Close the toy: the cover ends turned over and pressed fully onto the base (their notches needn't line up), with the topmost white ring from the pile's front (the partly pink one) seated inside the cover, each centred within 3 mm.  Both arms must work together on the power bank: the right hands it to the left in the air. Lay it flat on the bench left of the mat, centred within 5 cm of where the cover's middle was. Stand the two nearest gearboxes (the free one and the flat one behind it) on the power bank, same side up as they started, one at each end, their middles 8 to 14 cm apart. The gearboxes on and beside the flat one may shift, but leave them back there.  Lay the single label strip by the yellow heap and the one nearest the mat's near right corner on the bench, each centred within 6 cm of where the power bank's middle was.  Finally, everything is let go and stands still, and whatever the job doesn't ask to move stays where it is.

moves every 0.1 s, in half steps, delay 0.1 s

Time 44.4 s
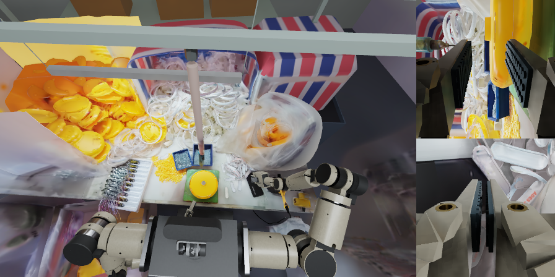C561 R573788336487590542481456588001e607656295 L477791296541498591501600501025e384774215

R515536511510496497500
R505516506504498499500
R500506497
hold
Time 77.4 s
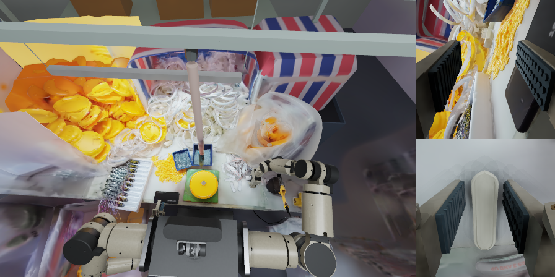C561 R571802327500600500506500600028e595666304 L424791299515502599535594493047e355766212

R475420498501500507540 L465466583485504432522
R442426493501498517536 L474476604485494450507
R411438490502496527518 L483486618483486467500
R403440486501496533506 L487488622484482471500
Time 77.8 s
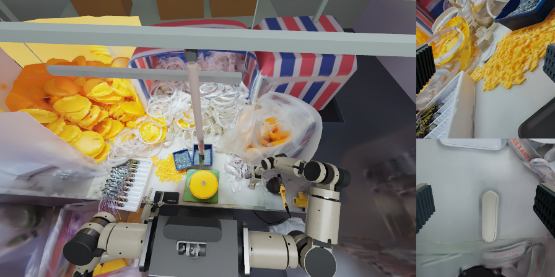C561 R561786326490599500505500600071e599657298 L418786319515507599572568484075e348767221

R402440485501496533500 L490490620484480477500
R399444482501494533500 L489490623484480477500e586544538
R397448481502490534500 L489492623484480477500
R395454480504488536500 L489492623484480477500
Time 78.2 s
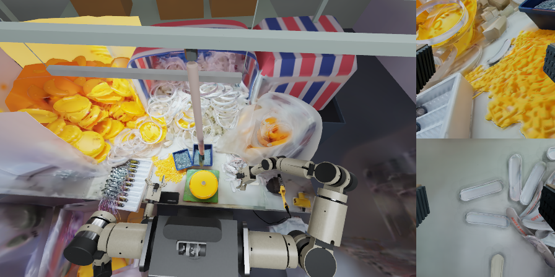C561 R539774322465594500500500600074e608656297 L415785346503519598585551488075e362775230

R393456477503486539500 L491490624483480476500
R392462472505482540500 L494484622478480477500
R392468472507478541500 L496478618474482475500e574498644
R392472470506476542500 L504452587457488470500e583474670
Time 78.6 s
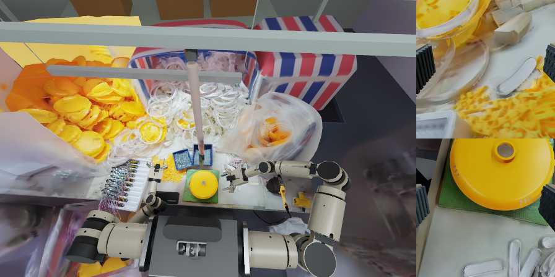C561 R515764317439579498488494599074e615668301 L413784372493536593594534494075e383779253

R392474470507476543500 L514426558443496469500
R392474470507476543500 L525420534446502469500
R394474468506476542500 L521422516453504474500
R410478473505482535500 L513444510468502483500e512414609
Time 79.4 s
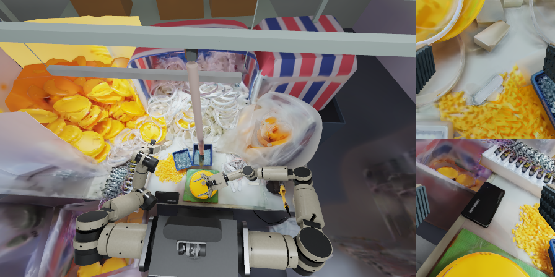C561 R477755307410540480468473591074e612710311 L417766384508580559599500487075e401755303

hold
hold
hold
hold
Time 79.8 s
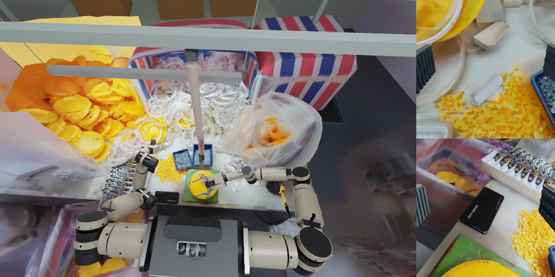C561 R476755306410538480468472590074e611710311 L417766384508580559599500487075e402755303

L506510508500488500500
L514522517500476500500
L527542530498456501500
L534558542498438501500e532476510
L536570543499442498500e519466526
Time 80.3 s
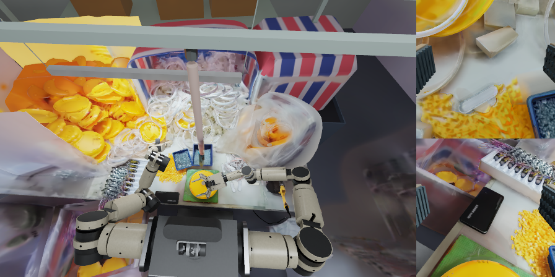C561 R476755307410538480468472590074e611710311 L421773389491581558599500515075e408753302

L523578551500446500500
L513570538498462501500
L506558529498478501500
L502542522500484500500e491466530
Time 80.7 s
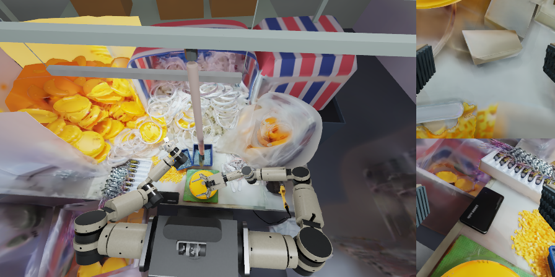C561 R476755306410538480468472590074e611710311 L425790399472581551588500548075e413745307

L500524513500490500500e484472528
L495508509
hold
hold
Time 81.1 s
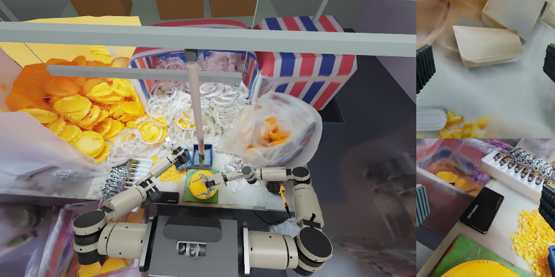C561 R476755306410538480468472590074e611710311 L425794401469581549584500554075e412739311

hold
L498508501
L497514505
L495516507
L494518508
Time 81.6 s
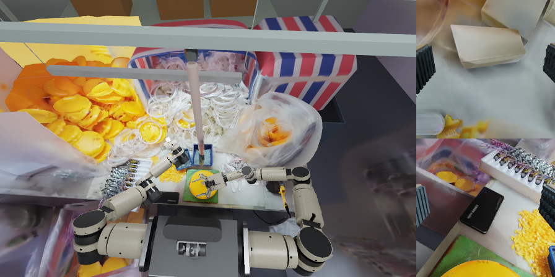C561 R476755306410538480468472590074e611710311 L425796402469581550584500554075e412739311

L493520511e483490514
L495520509e483488517
L490516510
L494518508
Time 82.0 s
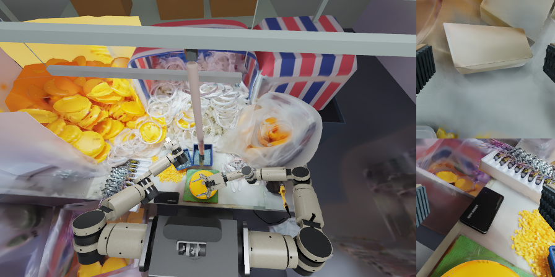C561 R476755306410538480468472590074e611710311 L424801404469581549584500554075e410738313

L495516507
L497512505
L500506503
Le495494507
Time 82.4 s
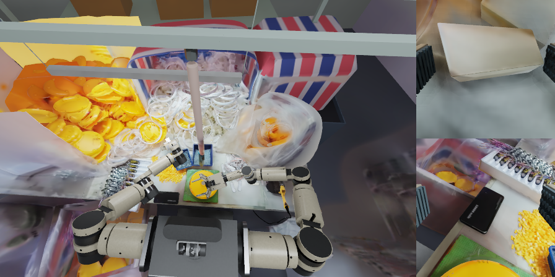C561 R476755306410538480468472590074e611710311 L423804405468581550584500554075e410737314

L500500500500500500468e492496506
L497498503501500502468
L500498500500500500476
L500500500500500500480
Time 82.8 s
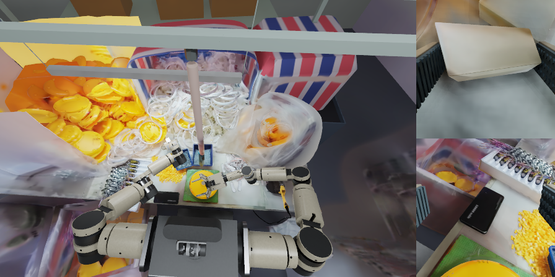C561 R476755306410538480468472590074e611710311 L423804406468581550584500554064e409736315

L500500500500500500480
L500500500500500500480
hold
hold
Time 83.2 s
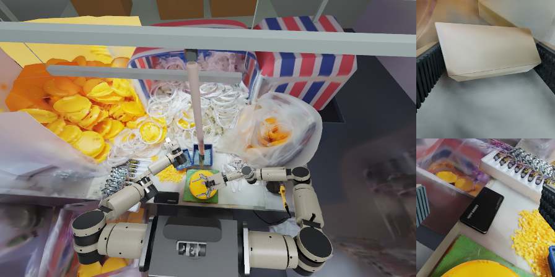C561 R476755306410538480468472590074e611710311 L423804405468581550584500554064e409736315

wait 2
L499486493
L500472487
L498456476500502500490
L498442463498504501490
L494456464493522501490e444528502
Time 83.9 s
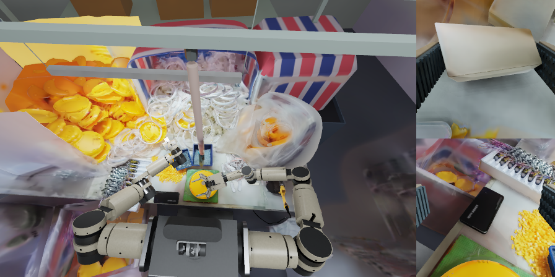C561 R476755306410538480468472590074e611710311 L422796401468581549585501553064e404740314

L489470468489538499490e423528504
L483482473487544500490
L485490479484548500490
L483490480484548500490
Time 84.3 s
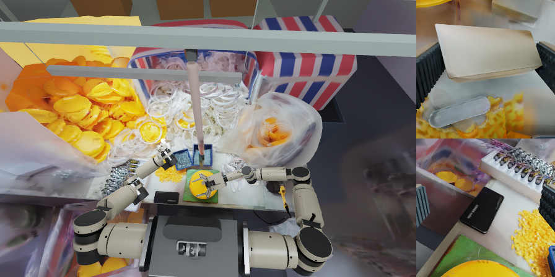C561 R476755306410538480468472590074e611710311 L420790394483586549597504525064e391745314

L482490481487546500490
L485490479487546500490
L485490476487546500490
L487490475488546502490
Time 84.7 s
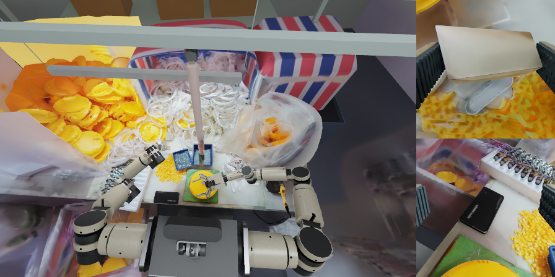C561 R476755306410538480468472590074e611710311 L417788389501591541599505488064e377744315

L490490472490548500490
L492492468492548499490
L493492467492548499490
L497494461493548498490
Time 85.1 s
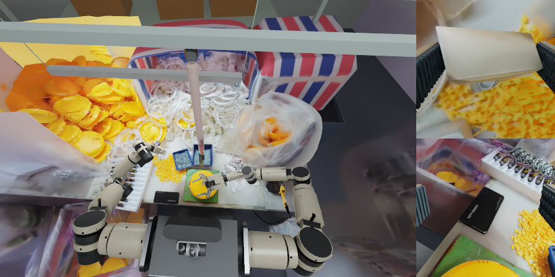C561 R476755306410538480468472590074e611710311 L416786381515594531587502451064e367742314

L500494459496548498490
L503496453497550497490
L505494452499550496490
L508496450500548497490
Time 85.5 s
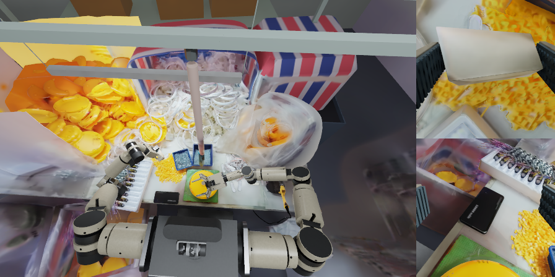C561 R476755306410538480468472590074e611710311 L416785371527594519562498421064e359740313

L509498448500548497490
L511500444501548494490
L513498443502548493490
L515500439502548493490
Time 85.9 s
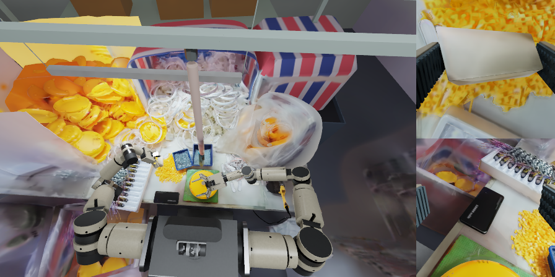C561 R476755306410538480468472590074e611710311 L419784359536593508527497404064e353740311

L516502438502548493490
L518504436502548493490
L521506434501550492490
L524510431499548493490
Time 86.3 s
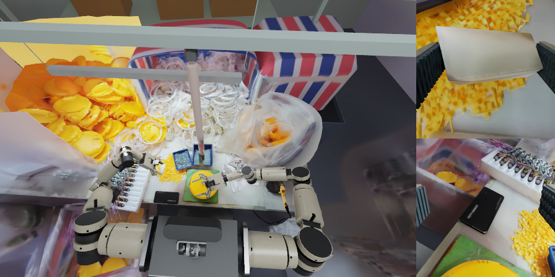C561 R476755306410538480468472590074e611710311 L423785345542591494489498401064e351741309

L526512427498546491490
L531516421497546490490
L535522417495544491490
L540526413494544489490e519518498
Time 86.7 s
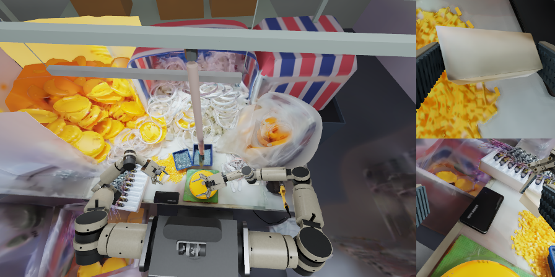C561 R476755306410538480468472590074e611710311 L429788328542588477454499411064e353744308

L543528408493544488490e523522497
L536526421492538491490
L534522431494532492490
L522514451496522493490
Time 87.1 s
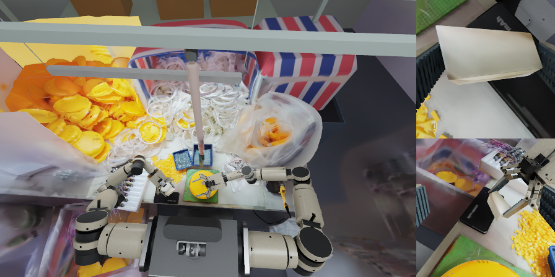C561 R476755306410538480468472590074e611710311 L438794309539583459429499430064e358749307

L513508471498514494490
L507504486499506498490
L503502497
hold
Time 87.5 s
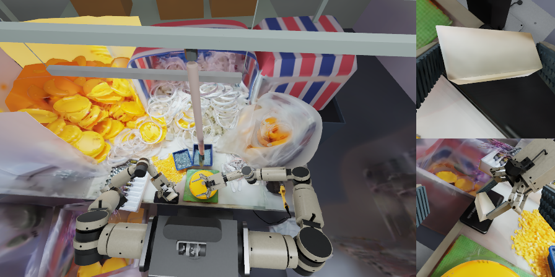C561 R476755306410538480468472590074e611710311 L440795304538581455423500436064e361751306

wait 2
L502512499
L504526499
L503524497
L503518497
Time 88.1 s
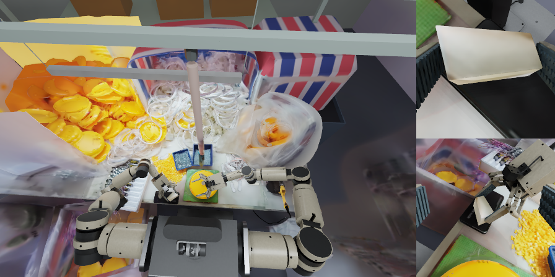C561 R476755306410538480468472590074e611710311 L441799304538581455423500436064e361752305

L502516499
L500512500
L500506500
hold
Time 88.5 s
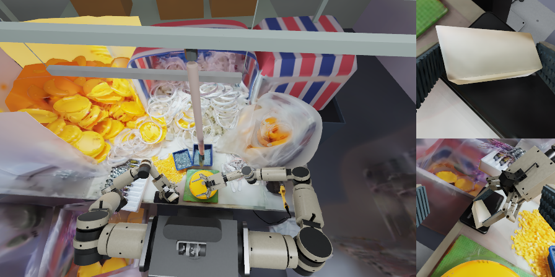C561 R476755306410538480468472590074e611710311 L441802304538581455423500436064e361754304

hold
hold
L500500500500500500514
L500500500500500500512
L500500500500500500510
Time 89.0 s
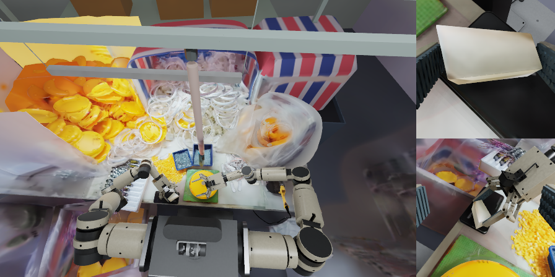C561 R476755306410538480468472590074e611710311 L441802304538581455423500436068e361754304

hold
hold
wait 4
L495480504
L492462509
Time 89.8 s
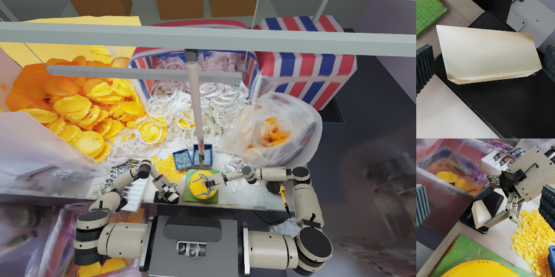C561 R476755306410538480468472590074e611710311 L441801304538581455423500436074e361753305

L488440517
L485420523500498500500
L477444550504480505500
L467472574508464509500
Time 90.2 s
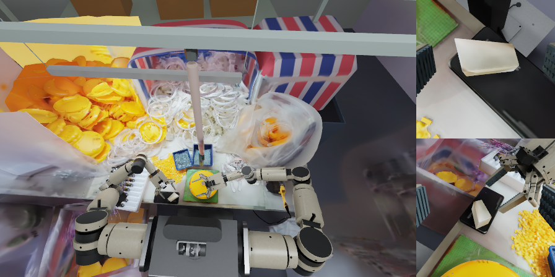C561 R476755306410538480468472590074e611710311 L438788308538581456425500434074e359746309

L458486591509454511500
L454492608510444515500
L453494613507436515500
L456496611506434511500
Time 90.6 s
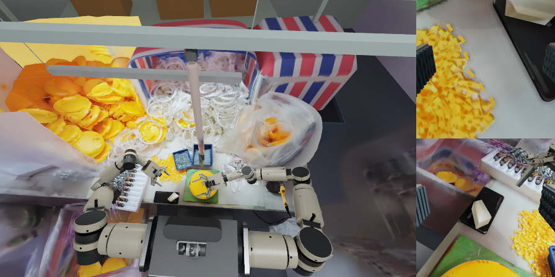C561 R476755306410538480468472590074e611710311 L429785330543587478456499410074e352741309

L461498607502432509500
L467500602501428507500
L470500599501426504500
L474500594500428503500
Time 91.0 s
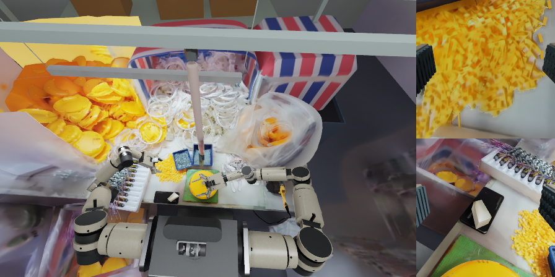C561 R476755306410538480468472590074e611710311 L421784354542591504511499401074e349740308

L480502592503426500500
L483502589505426496500
L492506579509430492500
L500508572516430492500
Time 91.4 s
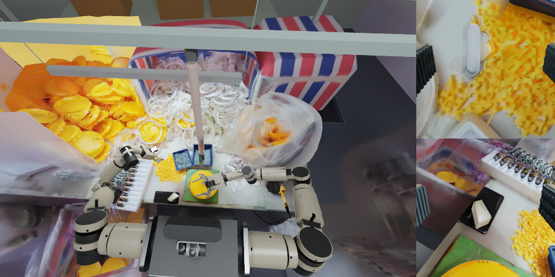C561 R476755306410538480468472590074e611710311 L416785375533589530564502423074e354744308

L511510561525434490500
L521512550533438486500
L529518538537442485500
L537516529541446484500
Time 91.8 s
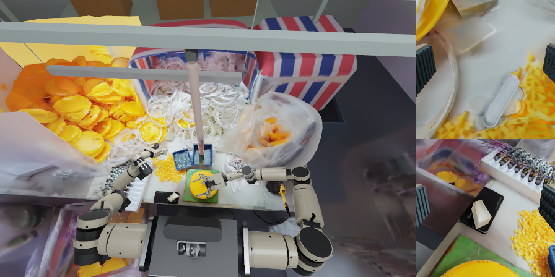C561 R476755306410538480468472590074e611710311 L418786389516576563594507467074e366758300

L533516522537454485500
L530518517532460489500
L520512512523472494500
L514508507513484494500
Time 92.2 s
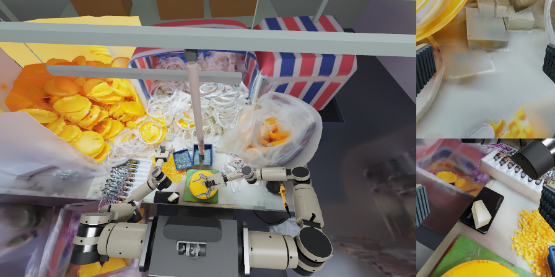C561 R476755306410538480468472590074e611710311 L424788395497554584600502502074e383770288

L507504505506492498500
hold
hold
hold
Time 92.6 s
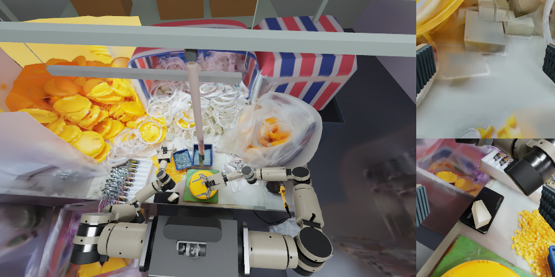C561 R476755306410538480468472590074e611710311 L425789396493550586600501508074e387771286

hold
L497514513502500499500
L495528525504498499500
L489542537506496501500
L488550549507498502500
L491538546
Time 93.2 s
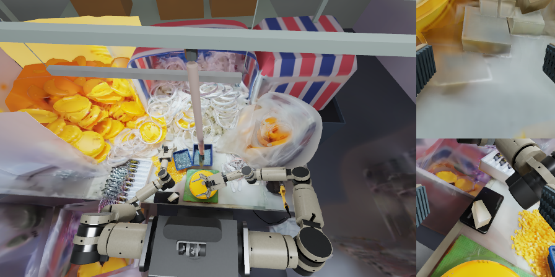C561 R476755306410538480468472590074e611710311 L424796403492547588600500509074e386770287

L493526539
L495518541
L496514542
L495508535
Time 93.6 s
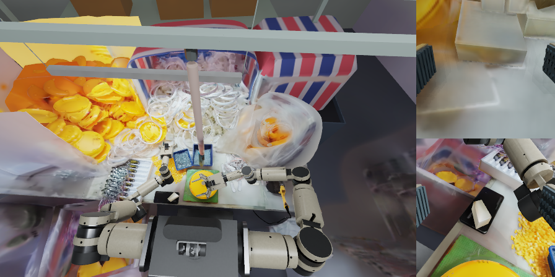C561 R476755306410538480468472590074e611710311 L423802412492546588600501509074e387767292

L496502529
L497500515
hold
L500500500502500499466
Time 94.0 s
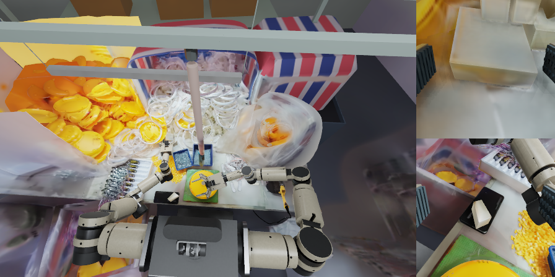C561 R476755306410538480468472590074e611710311 L422803417492546588600501509074e388764296

L500500500502500499466
L500502500500498500474
L500502500500500500486
L500500500500500500486
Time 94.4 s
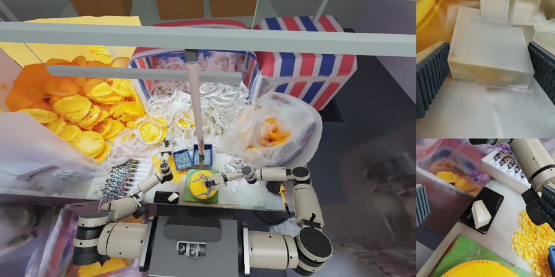C561 R476755306410538480468472590074e611710311 L422803417492545589600500509055e389764296

L500500500500500500486
hold
hold
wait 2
L502500483500504500490
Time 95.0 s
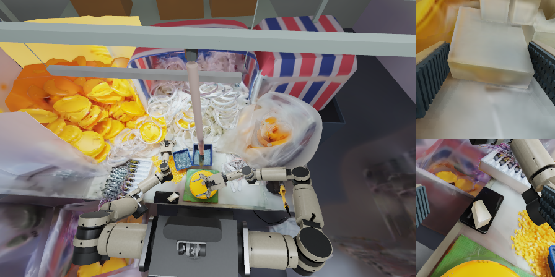C561 R476755306410538480468472590074e611710311 L422803417492546589600500509055e388765296

L503500466500510500490
L500498459500508500490
L496494457
L500478453500508500490
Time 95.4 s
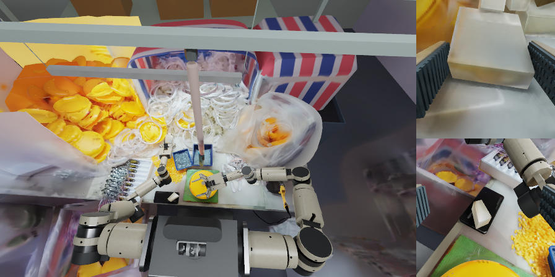C561 R476755306410538480468472590074e611710311 L422802410496546589600500505055e383768290

L503462451500512500490
L504460445500512500490
L505460437502514499490
L502458436497516500490
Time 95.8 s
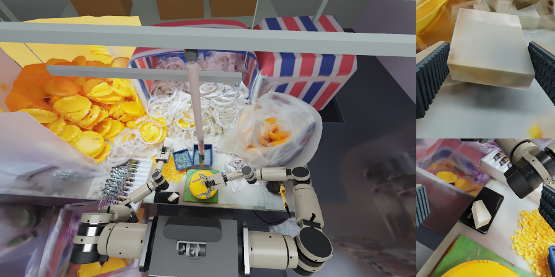C561 R476755307410538480468472590074e611710311 L423794398504546589600501496055e375771284

L499458439494518502490
L484470456482526507490
L467486470469532513490
L459482482469532515490
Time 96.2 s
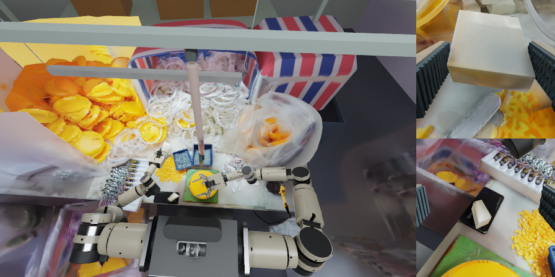C561 R476755307410538480468472590074e611710311 L421788386517557581597503478055e362768285

L456484484467532517490
L459486482469534515490
L459486479470536514490
L465488470475540513490e434400533
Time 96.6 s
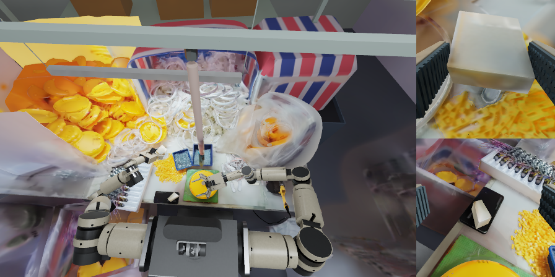C561 R476755307410538480468472590074e611710311 L413787380528578556587504450055e345750298

L471486464480542511490e444410520
L480490454487546506490
L494492445492548499490
L500494438497548497490
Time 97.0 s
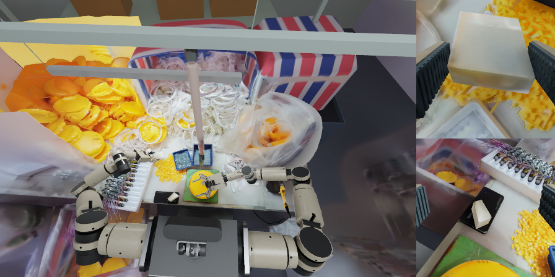C561 R476755307410538480468472590074e611710311 L409785369539587531563499422056e333733301

L509494433502550493490
L516500428502548490490
L516500428504546489490
L513504422504546483490
